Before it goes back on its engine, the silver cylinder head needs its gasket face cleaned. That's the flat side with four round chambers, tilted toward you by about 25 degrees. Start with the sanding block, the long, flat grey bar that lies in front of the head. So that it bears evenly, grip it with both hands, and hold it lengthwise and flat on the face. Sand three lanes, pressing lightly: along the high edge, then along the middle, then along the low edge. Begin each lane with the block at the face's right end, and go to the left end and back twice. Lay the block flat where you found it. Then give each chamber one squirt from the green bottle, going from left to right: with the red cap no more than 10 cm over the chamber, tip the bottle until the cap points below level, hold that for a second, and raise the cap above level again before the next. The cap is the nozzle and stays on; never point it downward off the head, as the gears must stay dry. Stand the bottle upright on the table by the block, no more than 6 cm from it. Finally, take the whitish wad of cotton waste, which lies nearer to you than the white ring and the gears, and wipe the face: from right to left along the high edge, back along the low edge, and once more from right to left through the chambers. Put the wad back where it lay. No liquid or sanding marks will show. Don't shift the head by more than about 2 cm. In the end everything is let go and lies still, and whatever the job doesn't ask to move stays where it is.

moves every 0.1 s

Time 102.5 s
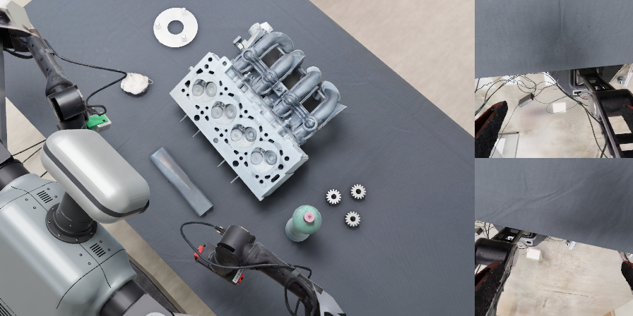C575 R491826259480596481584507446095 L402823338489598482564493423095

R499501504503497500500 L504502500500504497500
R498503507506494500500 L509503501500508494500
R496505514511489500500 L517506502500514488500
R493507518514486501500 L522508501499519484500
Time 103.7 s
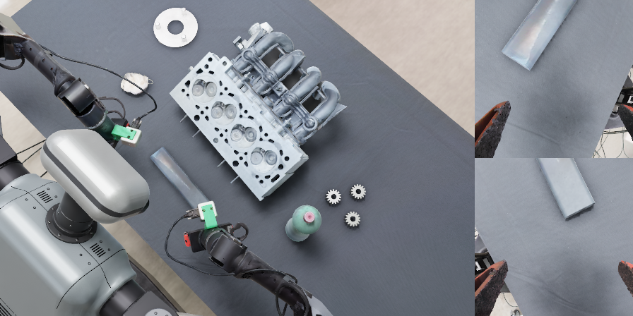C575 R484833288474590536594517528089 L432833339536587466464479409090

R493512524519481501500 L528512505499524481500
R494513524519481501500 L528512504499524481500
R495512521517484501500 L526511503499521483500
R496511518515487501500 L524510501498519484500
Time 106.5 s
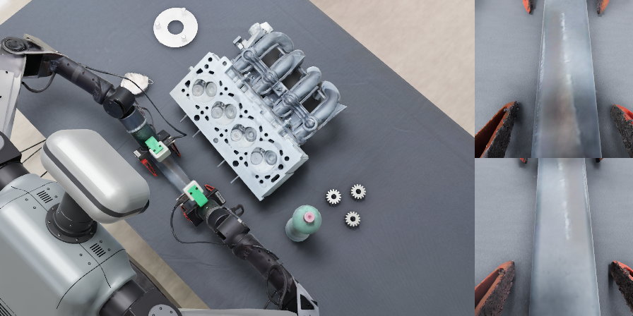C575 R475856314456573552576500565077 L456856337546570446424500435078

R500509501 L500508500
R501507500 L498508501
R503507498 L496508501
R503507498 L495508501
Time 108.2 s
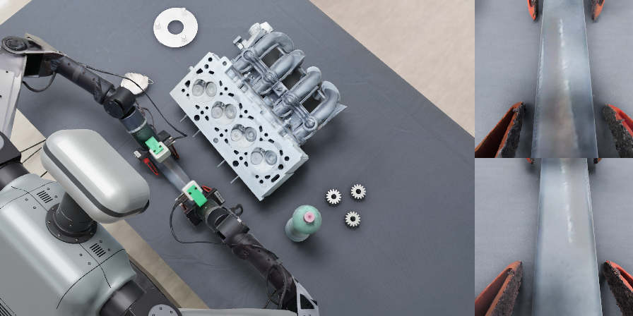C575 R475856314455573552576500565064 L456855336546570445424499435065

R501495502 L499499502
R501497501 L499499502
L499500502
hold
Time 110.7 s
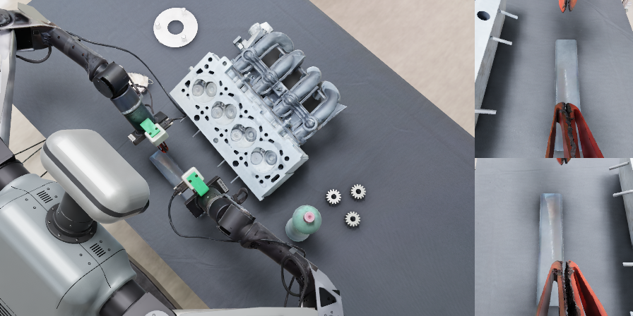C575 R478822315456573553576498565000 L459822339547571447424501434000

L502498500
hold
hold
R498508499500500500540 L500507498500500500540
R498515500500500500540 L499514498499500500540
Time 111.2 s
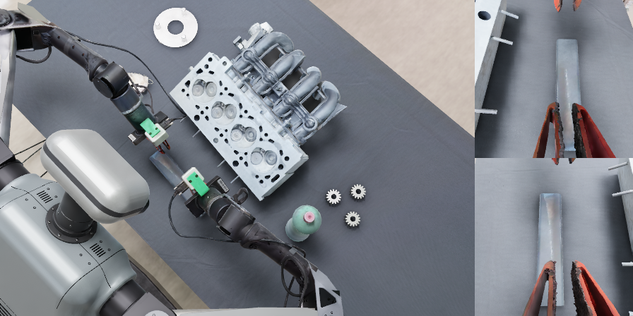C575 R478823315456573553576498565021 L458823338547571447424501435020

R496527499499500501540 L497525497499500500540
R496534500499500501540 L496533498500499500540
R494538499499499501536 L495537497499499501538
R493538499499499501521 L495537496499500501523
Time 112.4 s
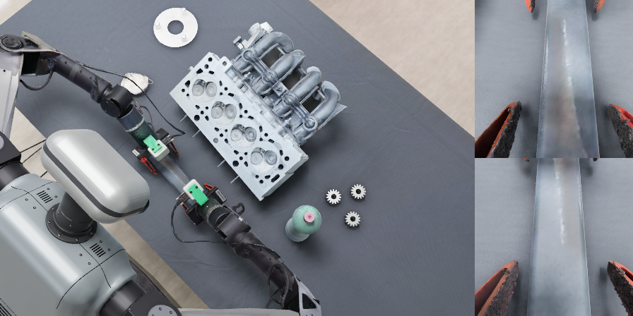C575 R476854314455573552575499566070 L455853337547571447425500434071

R498507501 L501506498
R498504500 L501503498
R497501500 L502501499
R498501500
R498501500
R498501500
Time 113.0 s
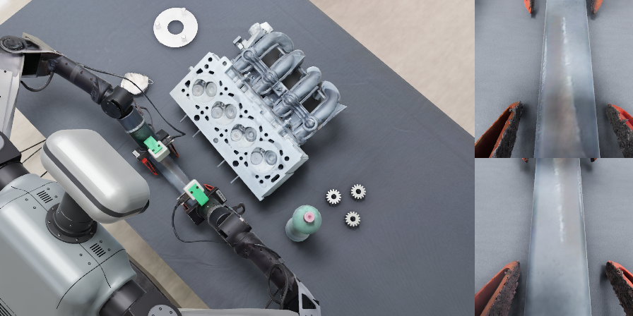C575 R476855314455573552575499566069 L455854337547570447425500434070

R498501500
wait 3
R500502500 L499502500
R500503500 L500504500
R500502500500501500460 L500503500500501500460
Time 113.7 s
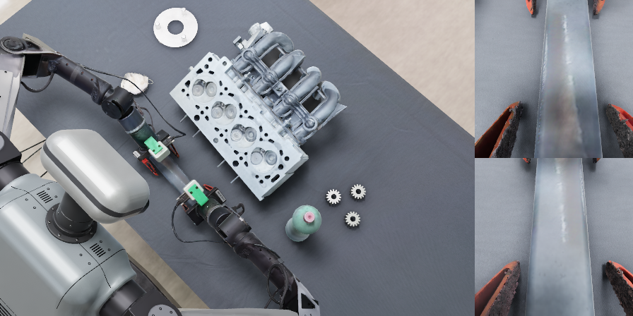C575 R476856314455573551575500566061 L455855337547570447425500434063

R500501500500501500460 L500501500500501500460
R500500500501500499460 L500500500500500500460
R500499500501500499460 L500500500500500500460
R500500500501500499460 L500499500500500500460
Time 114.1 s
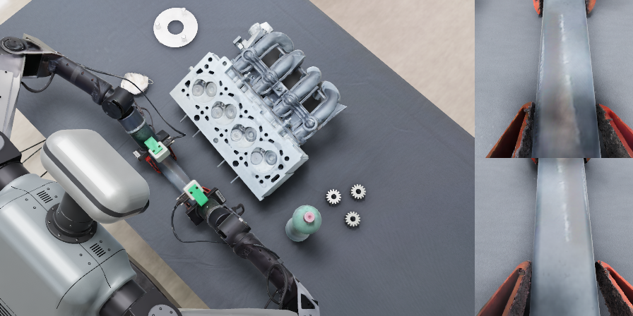C575 R476856314455573552576500566050 L455856337547570447425500434050

R500500501500500499460 L500499500500500500460
hold
hold
hold
hold
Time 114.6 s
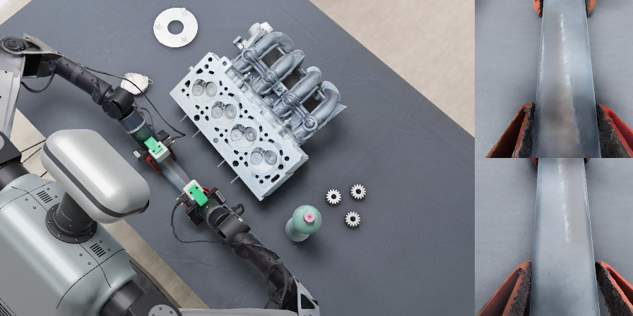C575 R476856314455573552576500565050 L455856337547570447425501434050

R500490501 L500490500
R500481500 L499481500
R500465501 L500465500
R502454502 L502453501
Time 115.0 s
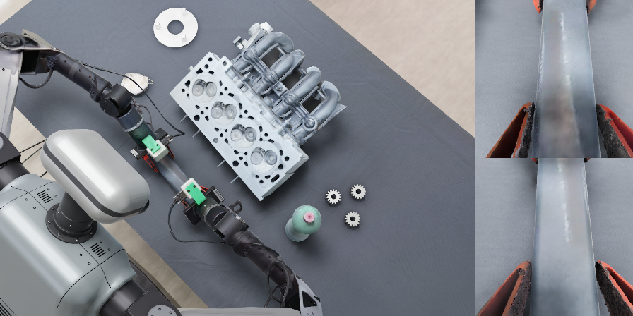C575 R475848314456574551576501565050 L454848336546571447425499434050

R503443502 L504443502
R504438501 L504437502
R513437504504499498490 L513436505501500496490
R521439507505499496490 L522439507503500494490
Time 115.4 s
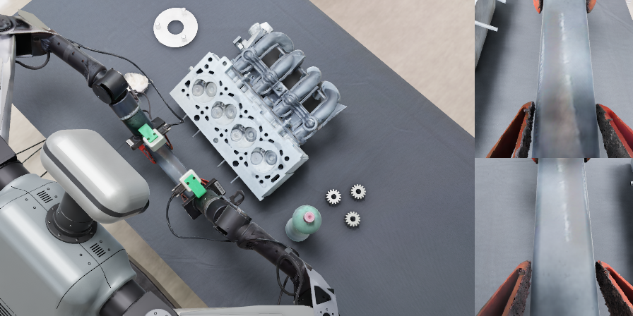C575 R477826315456574552576499565050 L457826337547571447425501434050

R537452510507500493490 L538451511505500492490
R547464511508500492490 L549463513507501491490
R556477513509501491490 L557476513508501490490
R559484513509501490490 L560483514509501489490
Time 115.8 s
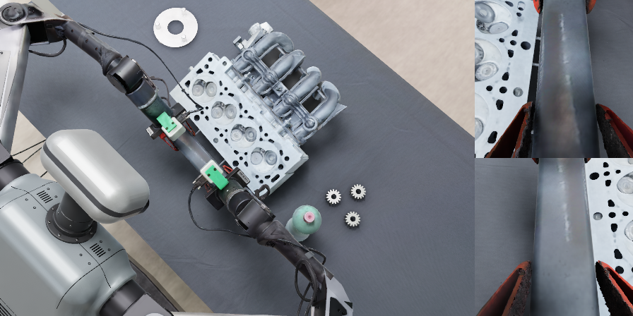C575 R495815320464572559574484565050 L475814343555570454425515435050

R559487513509502490490 L561487513508502489490
R559488513509502490490 L561487514508502489490
R559487513509501490490 L561487514508501489490
R559487513509501490490 L560486513509501489490
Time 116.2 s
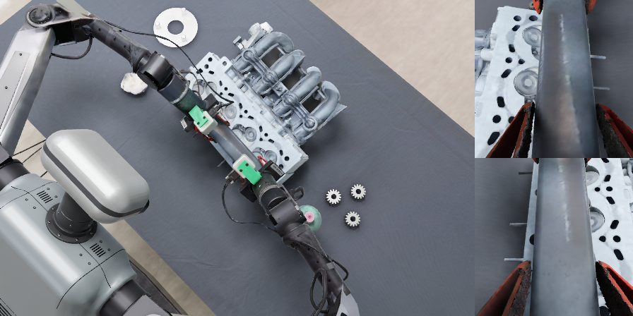C575 R518812326474569568572467561050 L498811349563567461428532439050

R552492515507502492490 L553492515507501491490
R545498516506502494490 L547497516505501493490
R533504515503501497490 L535504515503501496490
R523509515 L525509513
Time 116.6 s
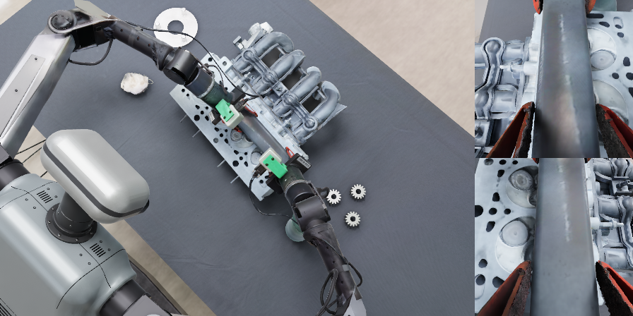C575 R534812331481566572570457558050 L514812355568564464430542442050

R513509510 L514509508
R507507506 L508507505
R504505503 L505504503
R503504503 L505504502
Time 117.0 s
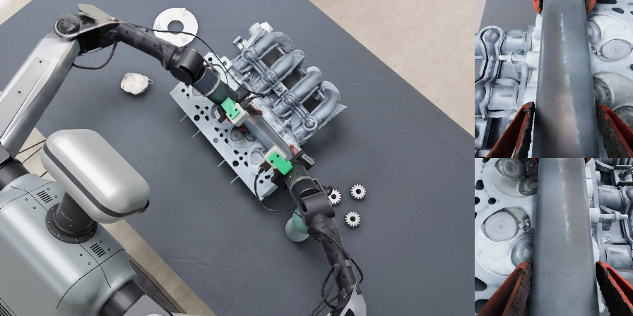C575 R536816334480567572570458558050 L517816357568564464430541442050

R503501502 L504501501
R502498501 L503498501
R501498501 L503497501
R501498501 L503497501
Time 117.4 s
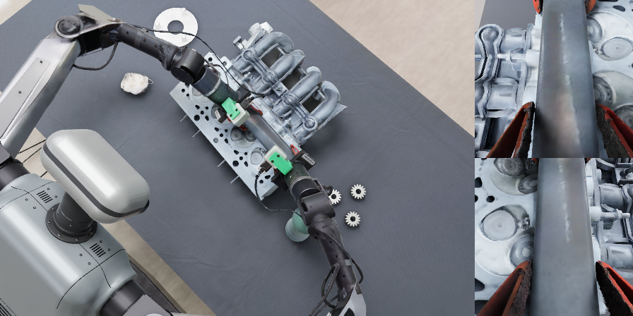C575 R537817334480567572570458558050 L517816357568564464430541442050

R502497501 L503497501
R502497501 L503498501
R501498500 L502498500
R501498500 L502498500
L502498500
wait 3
R501501501 L501500500
R501502501 L501502501
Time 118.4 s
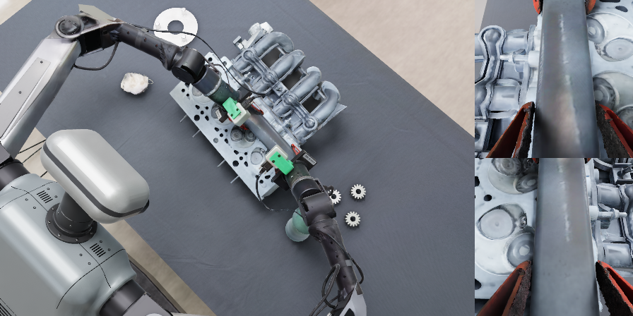C575 R537816334481566573569457558050 L517816357568564464430542442050

R500502501 L501502500
R500503500 L500502500
R499503500 L500503500
R499502501 L500503500
R499502500 L500503500
R499503500 L500502500
R499502501 L500502500
L500503500
L500503500
hold
R496501505 L496501505
R492500510 L492501509
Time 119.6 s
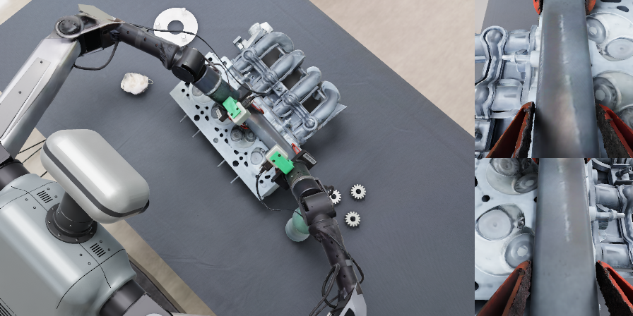C575 R537816335481566573569456557050 L517816358568563464430542442050

R488500513 L488501512
R486500512 L487501513
R485499512 L486501513
R485499512 L486501513
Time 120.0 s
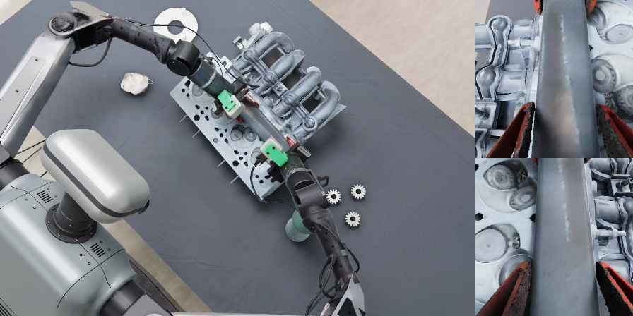C575 R534816340482566573570456557050 L514816363569563464431543442050

R485500513 L486501513
R485500512 L486501513
R489501509 L490502509
R490502509 L491503510
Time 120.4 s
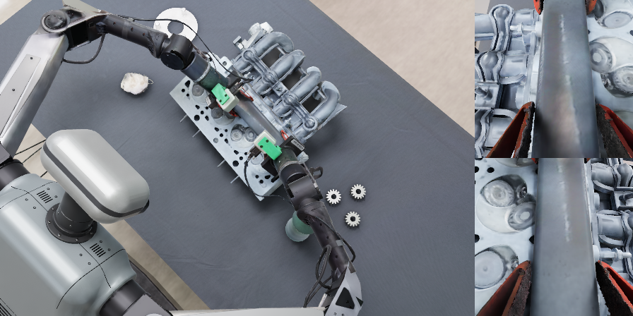C575 R530816344481566573570457557050 L511816367569563464431543442050

R489503511 L489503511
R487502513 L488504513
R487502513 L487504512
R486502513 L487503512
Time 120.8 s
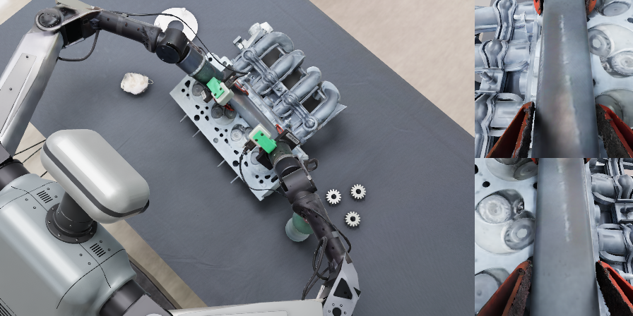C575 R527816348481565573570456557050 L507816371569563464431543442050

R486503513 L486503513
R486503513 L487504513
R486503512 L487504512
R486502512 L487504512
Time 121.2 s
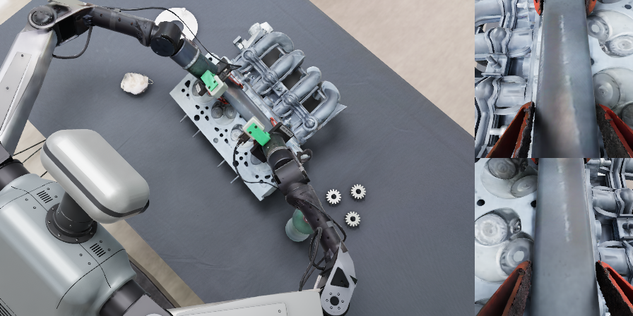C575 R524816353481565573570456557050 L504816376569563464431543442050

R486504513 L487504512
R486504513 L487505513
R485503512 L487506513
R485503512 L487506513
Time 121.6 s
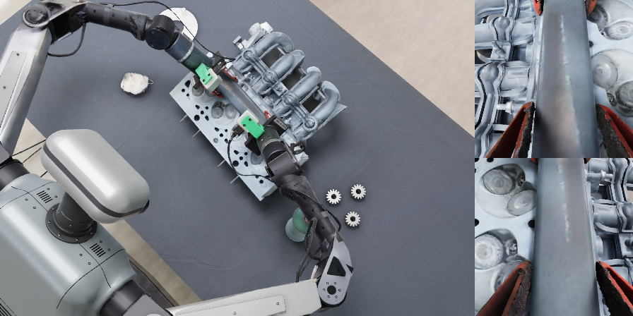C575 R520816357481565573570456557050 L500815380569562464431544443050

R484503512 L486506513
R484503513 L486507513
R484503512 L486508513
R484504513 L486508513
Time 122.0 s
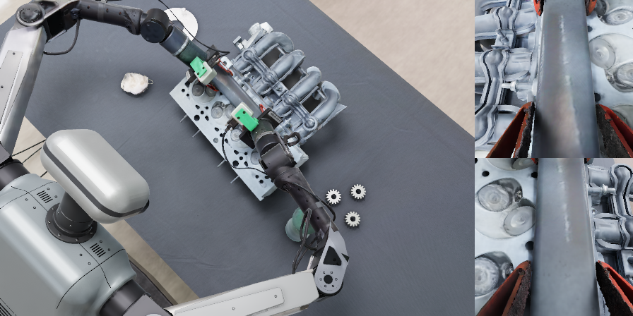C575 R517816362482565573570456557050 L497815385569562464431544443050

R483504513 L485508514
R483503513 L484508514
R483505512 L484508513
R483506512 L484508513
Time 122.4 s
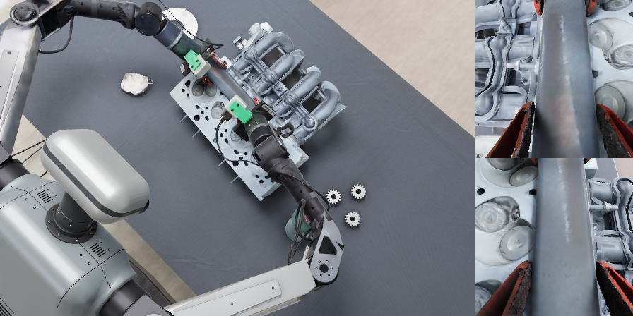C575 R513816367482565573570456557050 L493815390569562464431544443050

R484505512 L485507513
R484505512 L484507512
R484506512 L485508512
R492505502 L493508503
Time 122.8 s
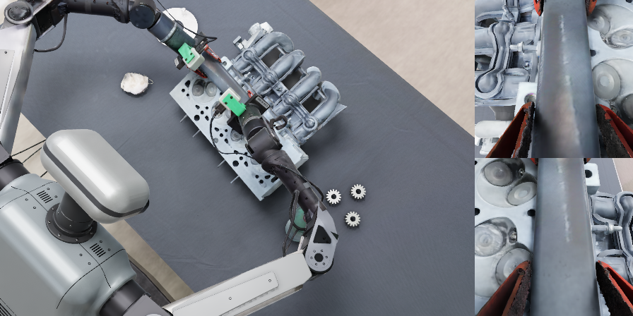C575 R509816371481565574570456557050 L490815394569562464431544442050

R499505492 L501507493
R505505487 L506507487
R507505484 L509506483
R509504483 L510506482
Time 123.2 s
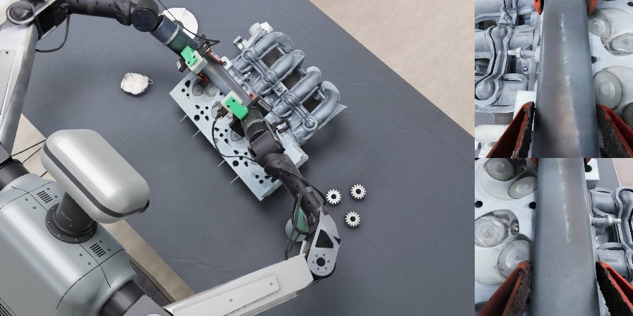C575 R511816369481565574570456557050 L492816392569563465431543442050

R510506483 L510506482
R511507484 L509506483
R510507484 L508505483
R510508484 L509506482
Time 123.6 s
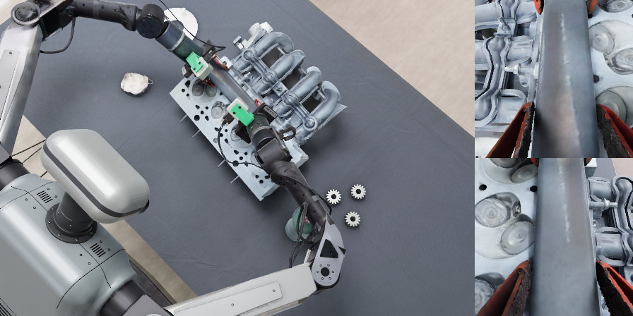C575 R515816365480564574569456557050 L495816388569563465431543442050

R511509483 L510505481
R511508483 L510505480
R511508482 L510505479
R511508482 L510505479
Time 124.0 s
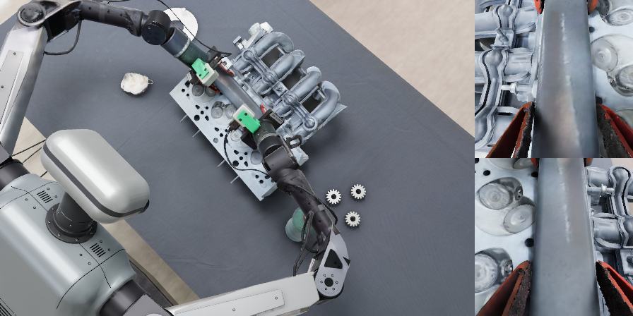C575 R518816360480564574569456557050 L499816383569564466431543442050

R512508481 L510504479
R512509482 L511505479
R511509482 L511507480
R512510483 L510506480
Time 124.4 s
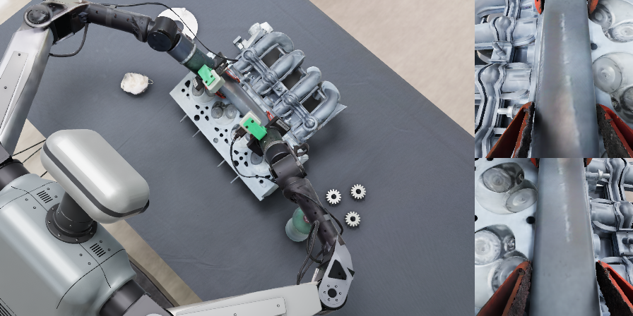C575 R522816356480563575569455557050 L503815379569563466431544442050

R512512483 L510506479
R512511482497501500490 L510506479
R511511480497501500490 L510506478
R511510480497501500490 L510506477
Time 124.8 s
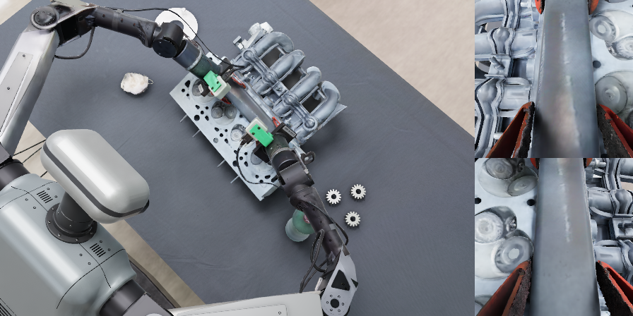C575 R526815352479563575569455556050 L506815375569563466432544442050

R512512480496501500490 L510506478
R512512480496501500490 L510506478
R511511481496501500490 L509507479
R512512481496501500490 L510508479
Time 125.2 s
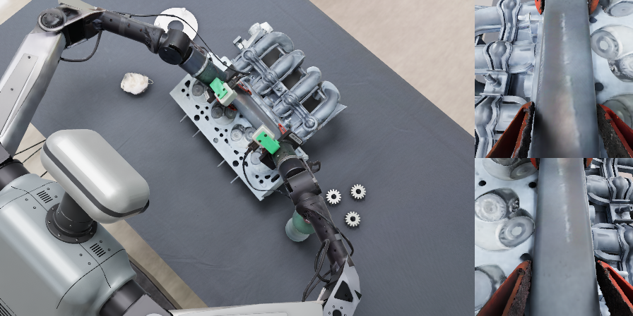C575 R530815347479563575569455557050 L510815370570563466431544442050

R512512481497501500490 L510509479
R513512480497501500490 L511510479
R512512480496501500490 L510509479
R511511479496501500490 L509509479
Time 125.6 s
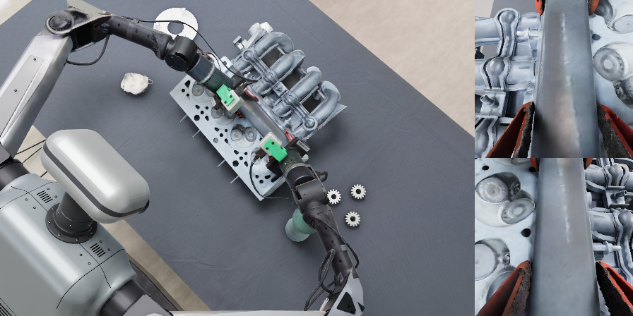C575 R534815343479563575570455556050 L515815365570563465432544442050

R511513480496501500490 L508509479
R511513480496501500490 L508509479
R511512480496501500490 L507508479
R503511489496501500490 L500508488
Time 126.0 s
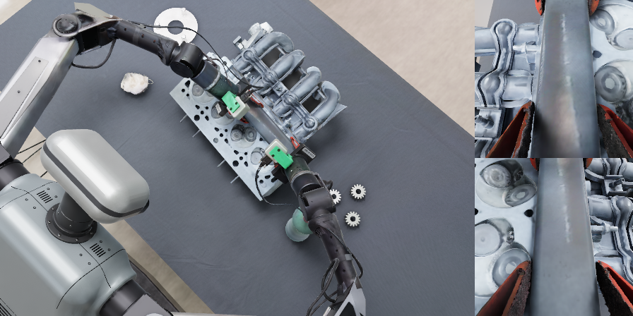C575 R537815339479563575570455556050 L518815361570563465432544442050

R496511498496501499490 L494510494499501503490
R492511503496501499490 L490507502
R489510507497500500490 L487507506
R487510510 L485509511
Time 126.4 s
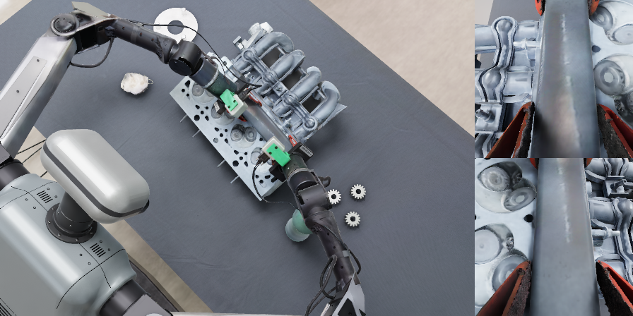C575 R535815340481564575570456556050 L516815363570562465431544442050

R486509510 L484509512
R486508510 L483508511
R486509510 L484508510
R486509511 L484508511
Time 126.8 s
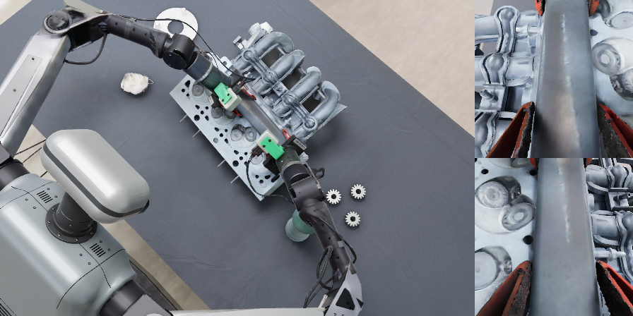C575 R531816345480564575570456556050 L512815368570562465431544442050

R486508511 L484507511
R486508511 L483507511
R486507511 L484507511
R486507511 L484507511
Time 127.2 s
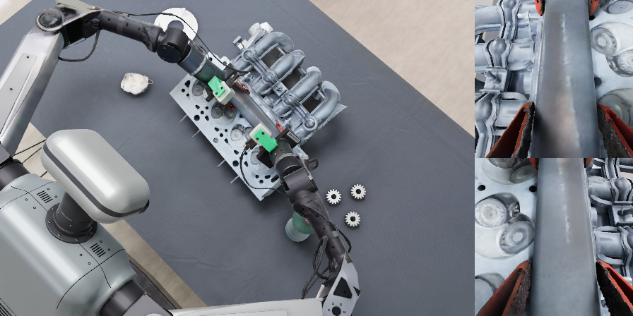C575 R527816349480564574570456556050 L508816372570562465431544442050

R486506511 L484507511
R486506511 L484507512
R487507511 L485506511
R487507511 L485506511
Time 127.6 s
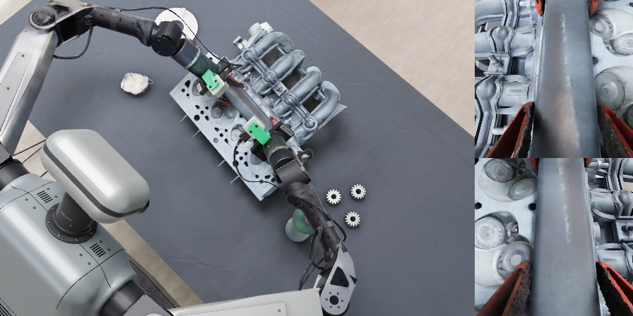C575 R524816354480564574570456556050 L505816376570562465431544442050

R486506511 L484506511
R486506511 L484506512
R486505511 L485507512
R487506511 L485508512
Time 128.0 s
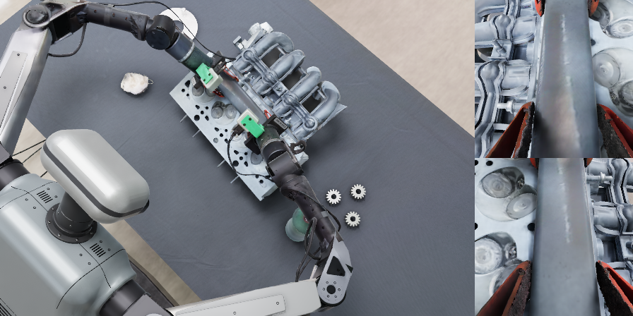C575 R520816358480564574570457556050 L501816381570562464431544442050

R487508512 L485508513
R487509513 L485508513
R487508512 L485508512
R486508511 L484508512
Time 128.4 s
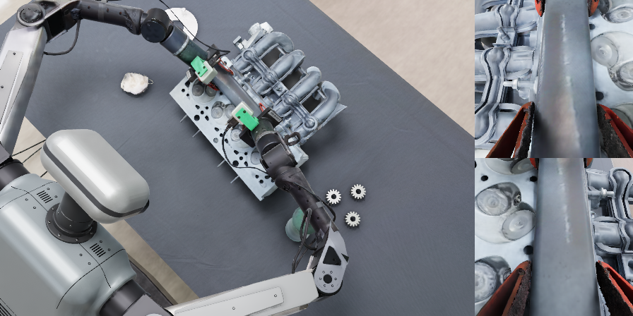C575 R517816362480564574570456556050 L498816385570562464431544442050

R486508511 L484510512
R486507511 L484509512
R485507511 L484509512
R485507511 L483509512
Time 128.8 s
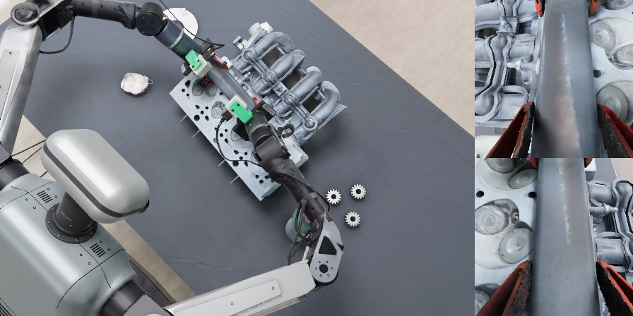C575 R513816367480564574570456556050 L494816390570562464431544442050

R484508512 L483508512
R482506514 L482508514
R485507512 L484509513
R494507501 L493509502
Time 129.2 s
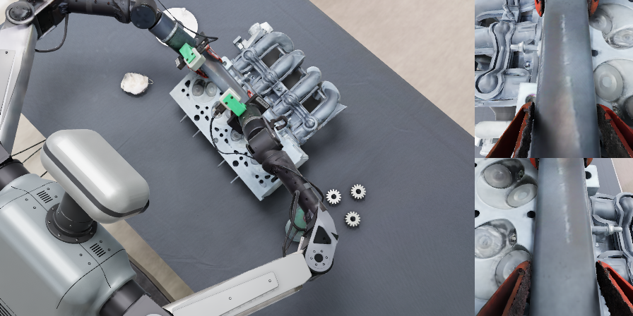C575 R509816372480564574570456556050 L490816394569563464431544442050

R501506492 L499508493
R505506486 L504508488
R508506483 L507508484
R510507483 L509507482
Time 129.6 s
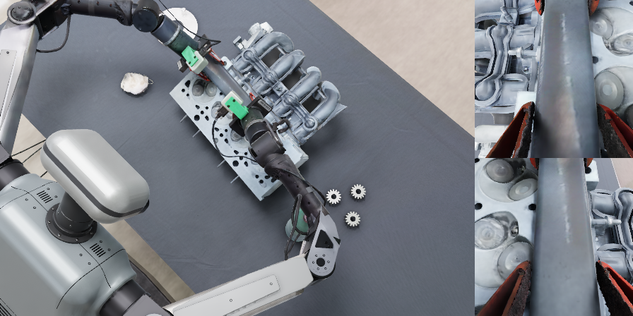C575 R511816370480564574570456556050 L492816392569563465431543442050

R510507483 L509507482
R510506482 L509507482
R510506483 L508506483
R510506483 L508506483
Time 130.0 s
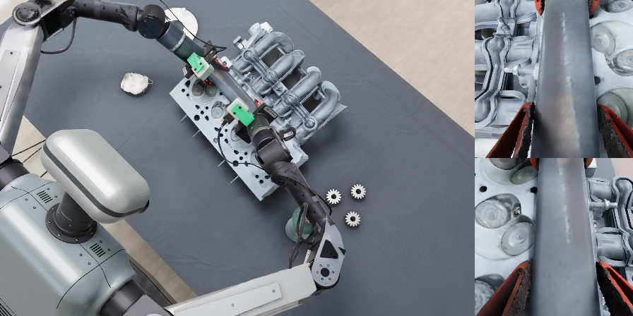C575 R514816365480564574570456556050 L496816387569564465431543442050

R511507483 L508506483
R512509483 L509507482
R513510483 L510508482
R513510482497501499490 L510507482
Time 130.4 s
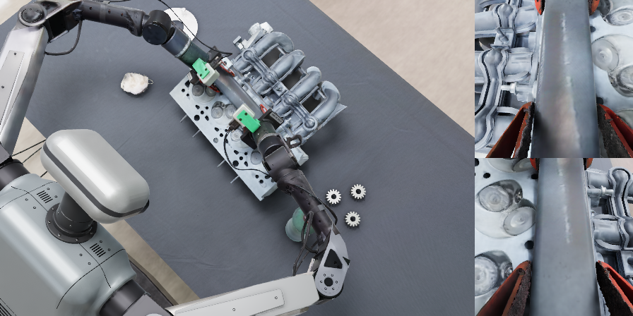C575 R517816361479563575570456557050 L499816384569564466431543442050

R513510481497501499490 L510507480
R513511481497501499490 L510507480
R512511482497501499490 L509507480
R513511481496501499490 L511509477
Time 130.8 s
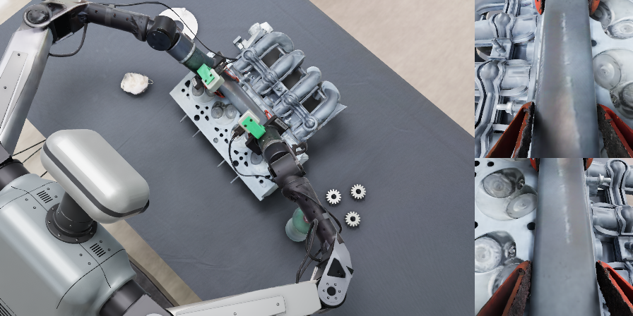C575 R521816357479563575570456557050 L502816379569564466431543441050

R515510479496501499490 L512506478
R515511480497501499490 L512508479
R515513481497501499490 L511507479
R514512481496501499490 L511508479
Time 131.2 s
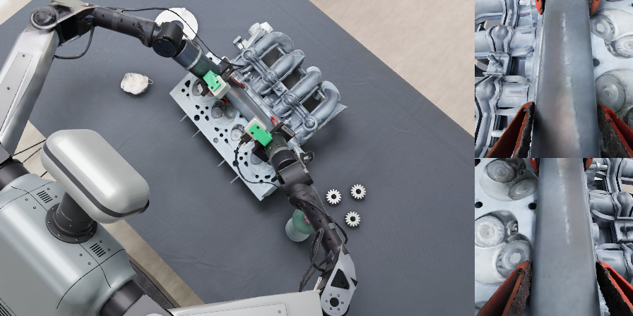C575 R524816353478562575570456557050 L505816376569564466431543441050

R514512479496501499490 L512507478
R514512479496501499490 L511507478
R515513480496501499490 L513510475
R516513479496502499490 L513507478
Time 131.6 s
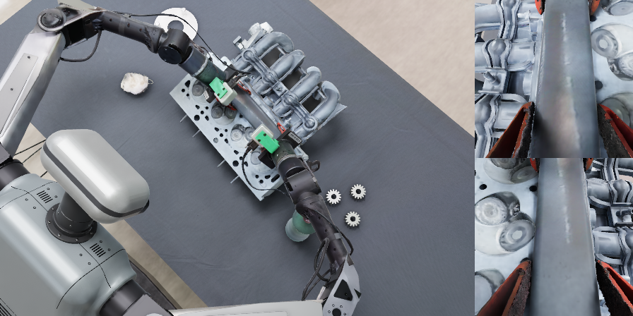C575 R529815348478562575569456557050 L510816371569564466431543441050

R515514480496502499490 L511508479
R514514479496501499490 L511508478
R514514478496501499490 L512510474
R516513477495502499490 L513508476
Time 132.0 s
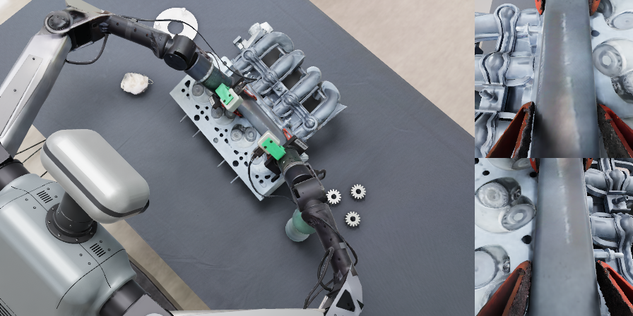C575 R533815344478562576569455556050 L514815366569563466432543441050

R514514478495502499490 L511509478
R514513478495501499490 L511509478
R513513479496501499490 L512512476
R506514480496501499490 L503511479
